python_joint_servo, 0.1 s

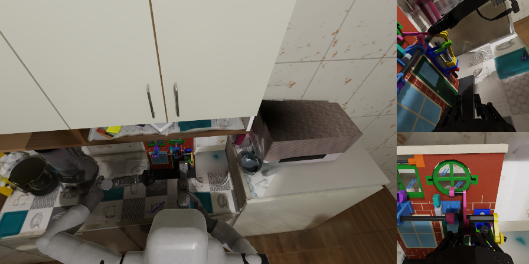R joints 22 4 -53 -105 28 26 -58, 524 34 269, 99 7 -9, 7 -100 -2, 9. L joints -53 68 79 -81 -50 -37 -45, 461 179 177, 29 -93 -21, -89 -18 -43, 21. Camera -78 -32 1231, 63 -2 -77, -1 -100 2
right.servo_j([0.380, 0.078, -0.926, -1.833, 0.489, 0.451, -1.008])
right.gripper.move(0.009)
left.servo_j([-0.929, 1.184, 1.379, -1.414, -0.878, -0.651, -0.791])
left.gripper.move(0.021)

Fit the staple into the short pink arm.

right.servo_j([0.374, 0.093, -0.960, -1.798, 0.434, 0.357, -1.003])
right.gripper.move(0.000)
left.gripper.move(0.022)
